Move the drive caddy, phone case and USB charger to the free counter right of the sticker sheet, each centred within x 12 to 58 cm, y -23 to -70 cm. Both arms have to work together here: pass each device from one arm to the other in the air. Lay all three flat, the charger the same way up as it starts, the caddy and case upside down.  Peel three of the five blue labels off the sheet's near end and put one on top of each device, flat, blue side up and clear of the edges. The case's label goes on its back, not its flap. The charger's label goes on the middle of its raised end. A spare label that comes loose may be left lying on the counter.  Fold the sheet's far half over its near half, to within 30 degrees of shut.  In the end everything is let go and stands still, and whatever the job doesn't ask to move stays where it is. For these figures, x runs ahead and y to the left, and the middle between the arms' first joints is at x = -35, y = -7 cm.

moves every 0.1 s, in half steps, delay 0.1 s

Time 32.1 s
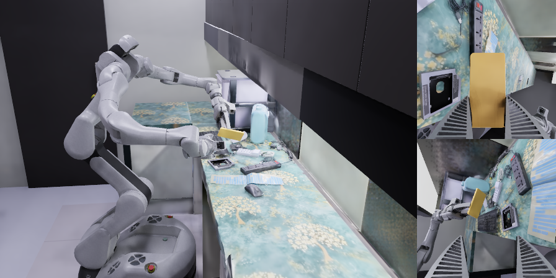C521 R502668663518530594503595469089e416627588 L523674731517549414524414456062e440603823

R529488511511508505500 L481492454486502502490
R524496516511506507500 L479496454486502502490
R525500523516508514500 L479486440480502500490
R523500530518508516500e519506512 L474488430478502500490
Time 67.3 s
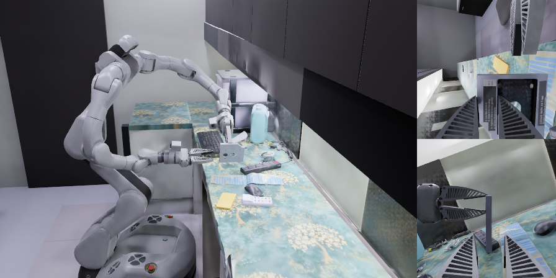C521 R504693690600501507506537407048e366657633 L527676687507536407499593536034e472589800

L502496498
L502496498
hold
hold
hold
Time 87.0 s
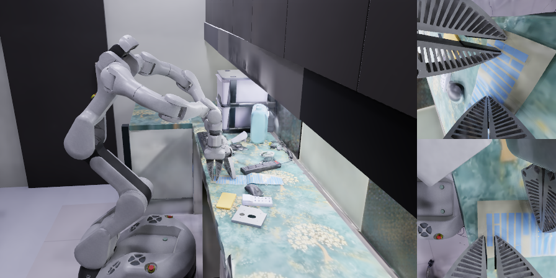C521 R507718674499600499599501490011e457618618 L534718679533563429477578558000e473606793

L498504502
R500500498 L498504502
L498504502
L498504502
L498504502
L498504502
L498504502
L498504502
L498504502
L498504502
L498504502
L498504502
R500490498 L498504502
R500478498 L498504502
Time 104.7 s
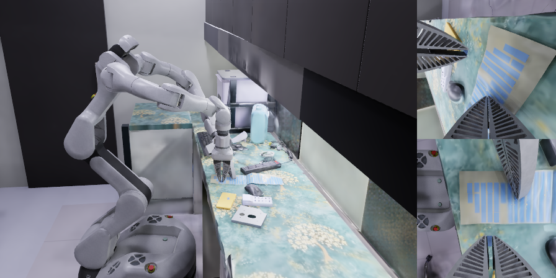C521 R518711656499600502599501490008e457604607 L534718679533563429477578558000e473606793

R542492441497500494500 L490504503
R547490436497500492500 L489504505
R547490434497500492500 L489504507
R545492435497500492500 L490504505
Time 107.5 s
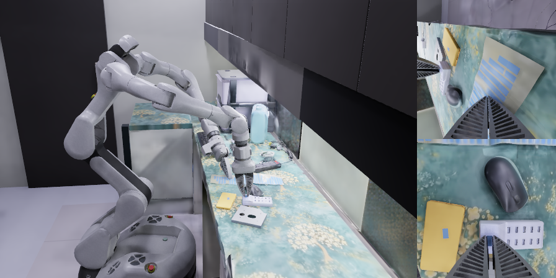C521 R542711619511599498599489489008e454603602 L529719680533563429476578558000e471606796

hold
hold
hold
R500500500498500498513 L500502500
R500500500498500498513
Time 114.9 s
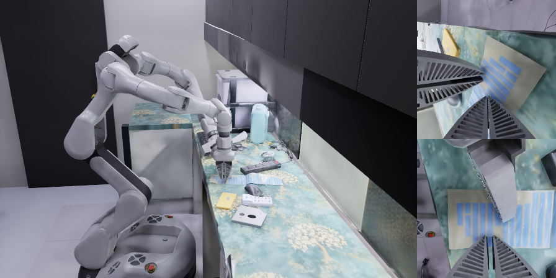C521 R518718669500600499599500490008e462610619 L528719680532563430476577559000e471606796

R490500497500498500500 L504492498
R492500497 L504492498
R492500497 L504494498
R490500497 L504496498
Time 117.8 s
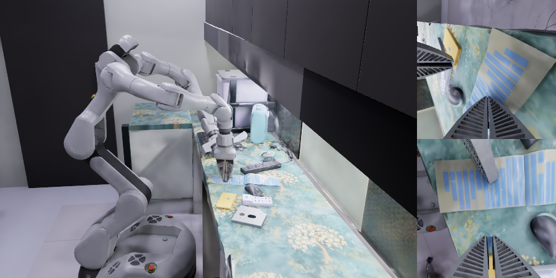C521 R522708648503600499597497476008e456604606 L529718680533563430476578559000e471605796

R530486426500512496500
R528488425500512496500
R519492450500508496500
R521494449498508496500
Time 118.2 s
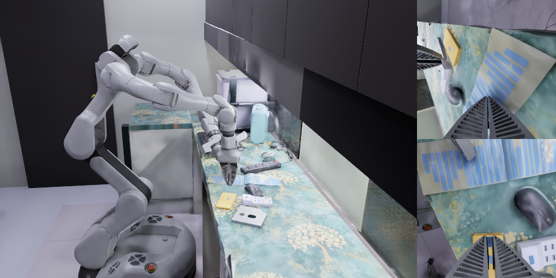C521 R526706635504600499595495468008e453602601 L529718680533563430476578559000e471605796

R527496437498510496500
R530496424497512494500
R519496452500506496500
R519500452500506496500
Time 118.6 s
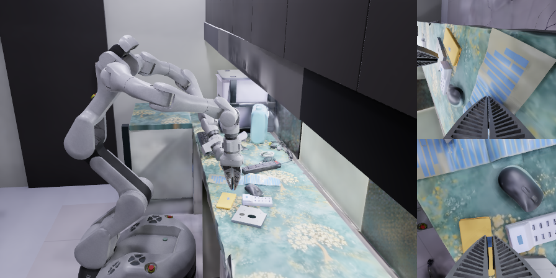C521 R529706625506600498592494462008e451602599 L529718680533563430476578559000e471605796

R525502437500508496500
R526506425498512496500
R515504454498508498500
R515508454500506498500
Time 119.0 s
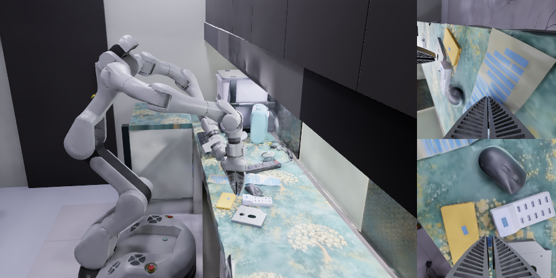C521 R532707614507600497589492455008e450603597 L529718680533563430476578559000e471605796

R522512441500508496500
R521514433498510496500
R520514443498508496500
R519512452500506496500e497520506
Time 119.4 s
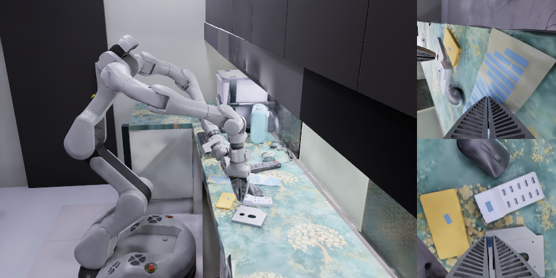C521 R536709603509600496586490449008e449604597 L529718680533563430476578559000e471605796

R514510462500506498500e499520506
R502516468
R507510475498502500500
R506504485
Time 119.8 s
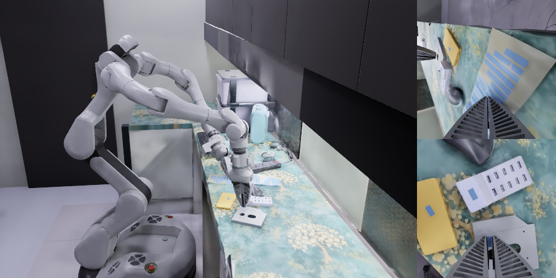C521 R538711597510599496583489446008e449607599 L529718680533563430476578559000e471605796

R505506489
R505508489500500498500
R505510489
R505510489
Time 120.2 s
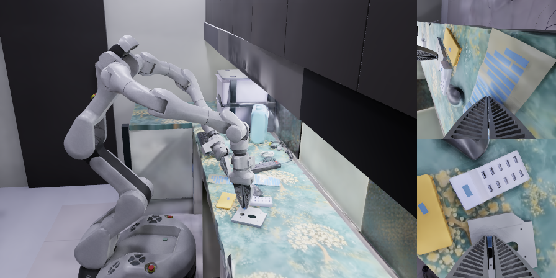C521 R539713595510599496583489445008e450608599 L529718680533563430476578559000e471605796

R505508491
R505508493500500498500
R504506496
R502504498
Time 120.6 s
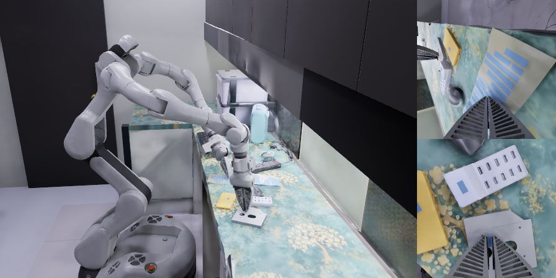C521 R539714594511599495583488445008e450609600 L529718680533563430476578559000e471605796

hold
hold
hold
hold
hold
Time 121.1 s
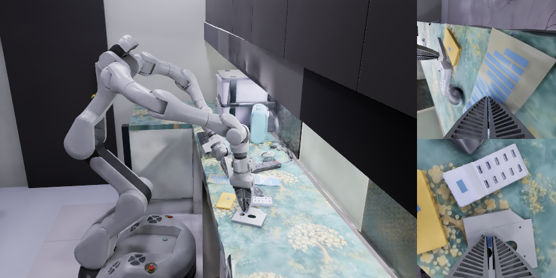C521 R539715594511599496583488445008e450609600 L529718680533563430476578559000e471605796

hold
hold
R500500498498500500513 L500502500
R500500498500500500513 L500504500
R500500498500500500509 L500508502
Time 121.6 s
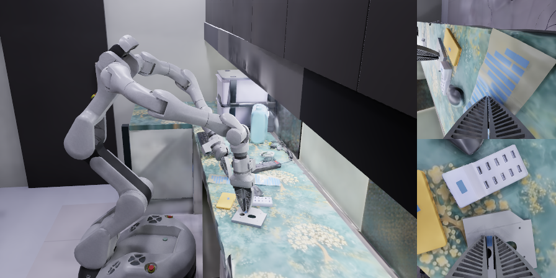C521 R539715594511599496583488445017e450609600 L529718680532563429477578558000e471605796

L500510502
R497484506504506502500 L498508502
R493466513508510501500 L496506502
R492462523514518500532 L496506502
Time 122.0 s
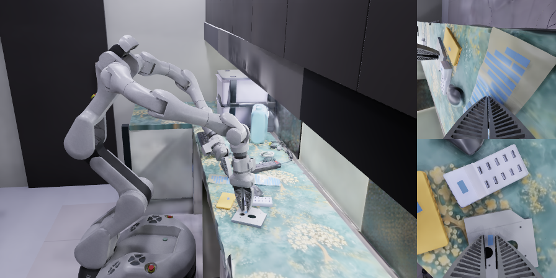C521 R538712595510599499580491441025e449608599 L529718679533563429477578558000e471606796

R489468529518524500532 L498506502
R486478534522526500518 L498506502
R484484534524528499500 L498504502
R475490533524530501500
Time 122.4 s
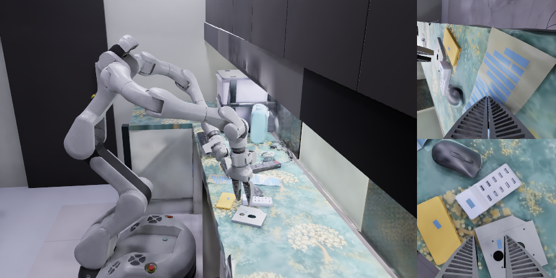C521 R537707602512599511569500428049e447607596 L529718680533563429476578558000e471606796

R473492533525530503500
R473494533525530503500
R476494535524530501500
R472496535525528503500
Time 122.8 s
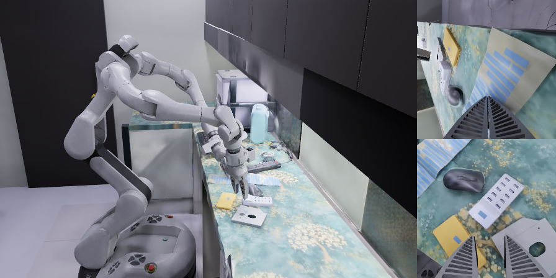C521 R534704611517595526553514416049e442609593 L529719679533563429476578558000e471606796

R469498534525528503500
R471496533525530503500
R467500534525530505500
R469502534525528505500
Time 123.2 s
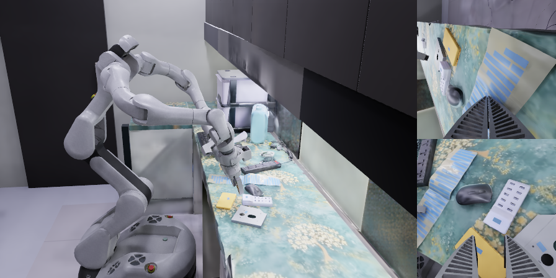C521 R530701620524588541532533411049e433612588 L529719680533563429477578558000e471606796

R469502534525528503500
R473504533525528503500
R479508532525528503500
R490508533525530503500
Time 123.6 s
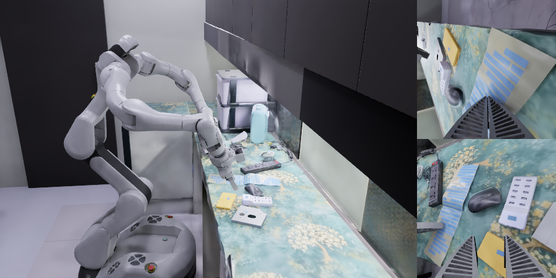C521 R527699627532580550515548413049e425616585 L529719680533563429477578558000e471606796

R492510533524530501500
R496512533524528501500
R499514532524528501500
R506510534524528501500
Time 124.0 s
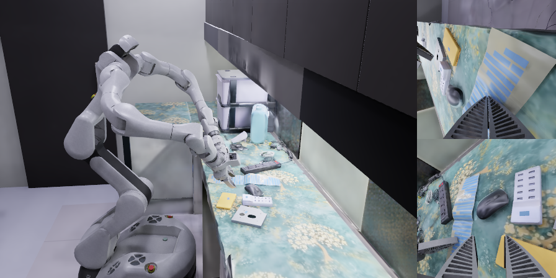C521 R528700635543571556498563422049e416619584 L529719680533563429477578558000e471606796

R504512534524530501500e454530503
R506510534526530501500e452532505
R490530541527528505500
R498520540526528503500
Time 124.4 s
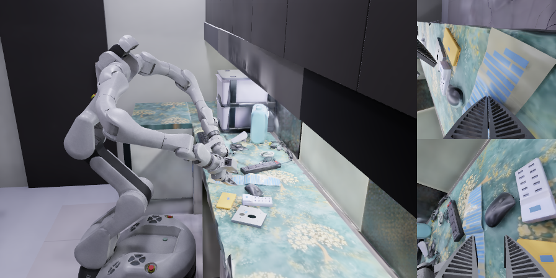C521 R530701642555560557482576437049e407624584 L529719680533563429477578558000e471606796

R504510538526528501500
R504512536526530501500
R506510538526530501500
R506512540525526503500e467544526
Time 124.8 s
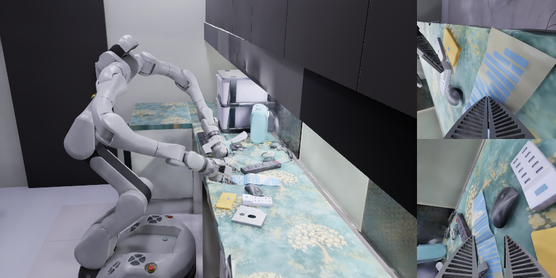C521 R533702649568549554470586459049e399630587 L529719680533563429477578558000e471606796

R510512539524526501500e471550531
R507528544523522504500
R513526541518518502500
R520520534514514500500
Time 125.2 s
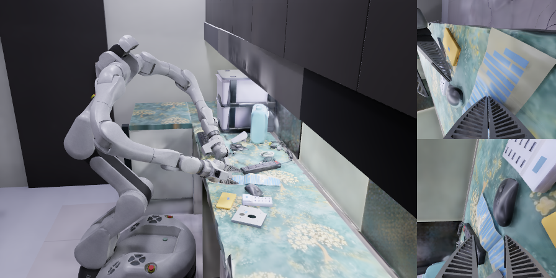C521 R536705656575543550466590474049e396637591 L529719680533563429477578558000e471606796

R517522526510510501500
R516518520508508501500
R513508513504504500500
R513504509
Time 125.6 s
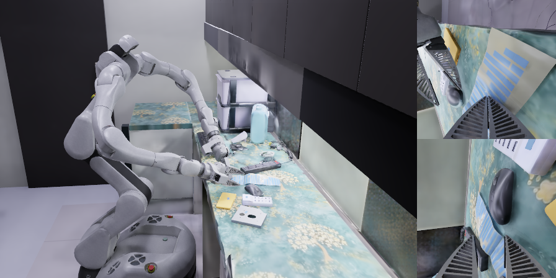C521 R539709660577541548463591481049e397642596 L529719680533563429477578558000e471606796

R515504506
R513504509
R511504509
R509504509
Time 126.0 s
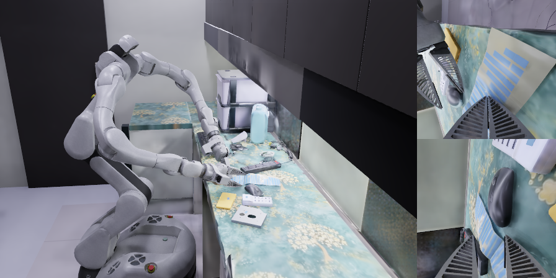C521 R541711660578541547463591481049e399644598 L529719680533563429477578558000e471606796

R509502509
R509502511
R507502509
R503498508
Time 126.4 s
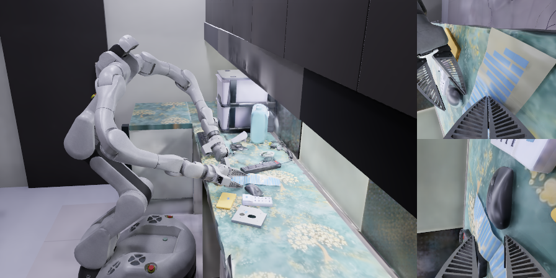C521 R542712661578541547463591482049e400645599 L529719680533563429477578558000e471606796

R501496506
R501496506
R501496508
R501496508
R501498506
R500498504
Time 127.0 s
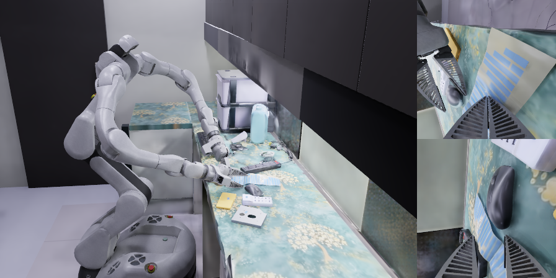C521 R542712661578541548464591481049e400645600 L529719680533563429477578558000e471606796

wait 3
R500504500
R500506500
R500508498
R500508498
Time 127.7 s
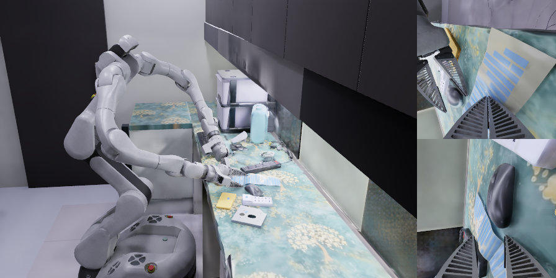C521 R542712662578541548464591481049e400645600 L529719680533563429477578558000e471606796

R500508498
R502508500
R500510498
R500500500
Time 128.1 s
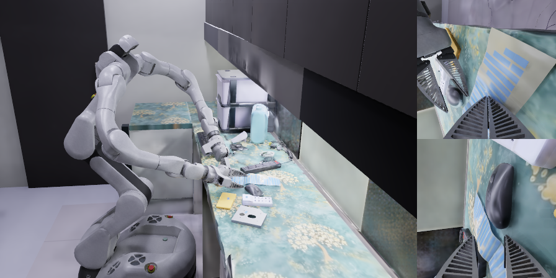C521 R543713662578540548464592482049e401646601 L529719680533563429477578558000e471606796

hold
hold
R502502496
R502502496
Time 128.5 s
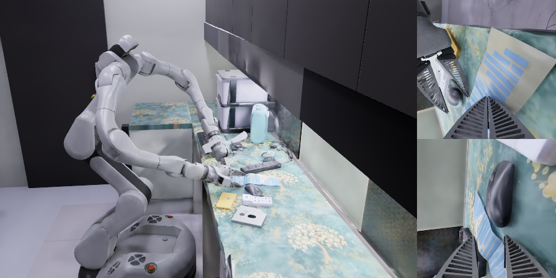C521 R543713662578540548464591481049e402646601 L529719680533563429477578558000e471606796

R513500495
R525500493 L500502502
R528500499
R523500508
R519500512
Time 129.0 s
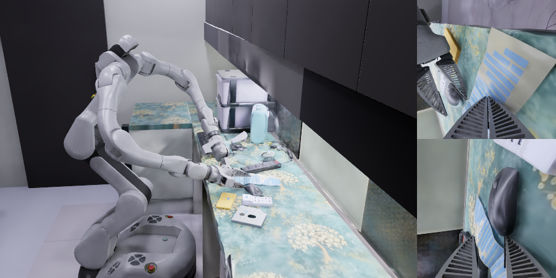C521 R547713662578541548464591481049e404646602 L529719680533563429477578558000e471606796

R520500514
R516500514500498496500
R514500515497498494500
R505498513491494491500
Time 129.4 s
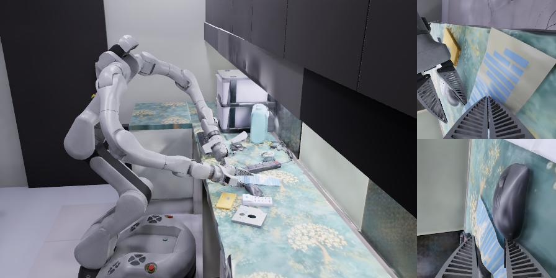C521 R551713664578539548467592479049e407647604 L529719680533563429477578558000e471606796

R499496510484490486500
R495494509482488482500
R495494509484486482500
R495494509484486482500
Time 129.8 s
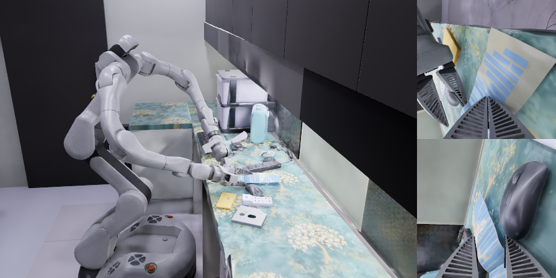C521 R550712666579536550480592465049e407647604 L529719680533563429477578558000e471606796

R493494509482488482500
R493494509482488480500
R493494509484488480500
R495496509482488482500
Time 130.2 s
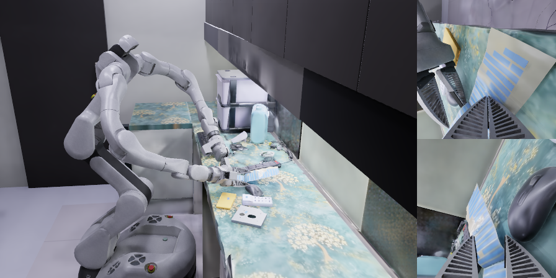C521 R548712667579532552495588454049e407647604 L529719680533563429477578558000e471606796

R495496509480486480500
R495494509480486480500e501504506
R497494508480486480500e501504506
R495498509480486480500
